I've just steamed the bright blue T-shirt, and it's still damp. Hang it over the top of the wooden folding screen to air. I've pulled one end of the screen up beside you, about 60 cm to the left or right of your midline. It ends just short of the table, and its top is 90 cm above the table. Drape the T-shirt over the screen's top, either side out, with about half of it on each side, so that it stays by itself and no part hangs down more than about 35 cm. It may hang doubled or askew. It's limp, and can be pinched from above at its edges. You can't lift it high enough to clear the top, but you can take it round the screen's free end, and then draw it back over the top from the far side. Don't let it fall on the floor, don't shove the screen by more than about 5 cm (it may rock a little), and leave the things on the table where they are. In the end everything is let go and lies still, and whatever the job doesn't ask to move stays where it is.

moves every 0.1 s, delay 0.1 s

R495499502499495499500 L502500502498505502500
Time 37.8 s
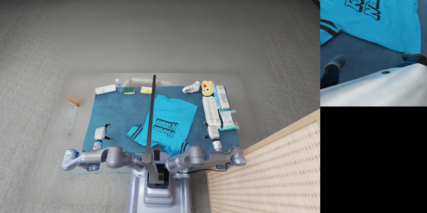C561 R584808363447575540520465591102e606734293 L391803362548579538473472592101e369723296

R490497505499490497500 L504500504497510505500
R486495507499487495500 L505500506496514508492
R484495507499485495500 L505500506496516509492
R483495508499484495495 L505500507496516509492
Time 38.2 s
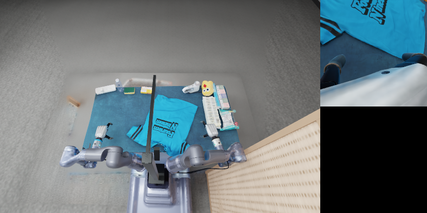C561 R579807365445577532506466594102e607731298 L393803363547584527489475596098e369719300

R483496509499484494495 L505500507496516509500
R482495509499484494500 L506500507497517510495
R482495508499484494500 L506501506498517510500
R482495508499484494500 L506501506499516510494
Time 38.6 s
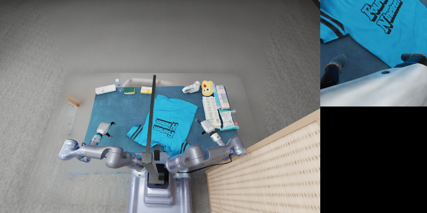C561 R572805369445582518482468593100e606726306 L396804366540591513516480597088e370712308

R481495509500484494500 L506501506499516510495
R480495510500484494494 L506501507500516510494
R480495510500484494494 L506501507501517510500
R479495510501484493500 L507502506501517509495
